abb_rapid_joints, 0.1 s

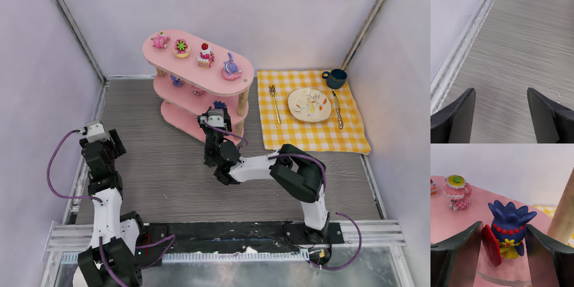R joints 61 114 63 83 63 -35, 359 19 254, 97 -8 25, -11 -99 8, 46. L joints 21 48 22 11 1 0, 296 415 163, 91 33 -26, 34 -94 1, 60. Camera -174 26 955, 50 0 -87, -1 -100 -1
T_ROB_R: MoveAbsJ [60.9,113.7,63.3,83.3,62.6,-35.0], vmax, fine, tool0;
T_ROB_R: g_MoveTo 46.0;
T_ROB_L: MoveAbsJ [20.7,47.8,22.3,10.7,0.9,0.1], vmax, fine, tool0;
T_ROB_L: g_MoveTo 59.5;

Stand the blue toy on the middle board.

T_ROB_R: MoveAbsJ [60.6,114.2,63.8,86.3,61.1,-35.0], vmax, fine, tool0;
T_ROB_R: g_MoveTo 0.1;
T_ROB_L: g_MoveTo 60.0;
